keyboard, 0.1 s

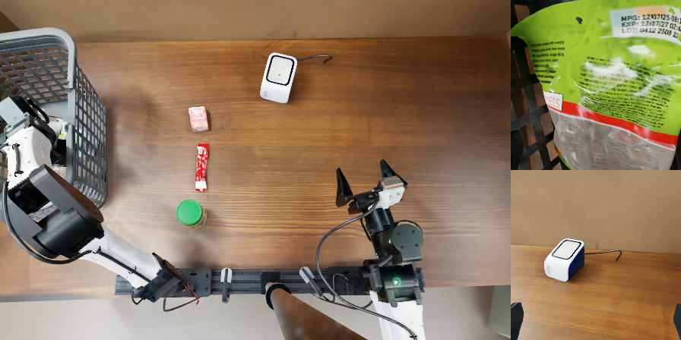R 243 701 222, -19 4 98, 98 3 19, 104. L -566 803 285, -51 86 5, 86 51 4, 98. Camera 893, 0 95 30, 100 0 0

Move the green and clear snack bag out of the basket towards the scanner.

L> f1
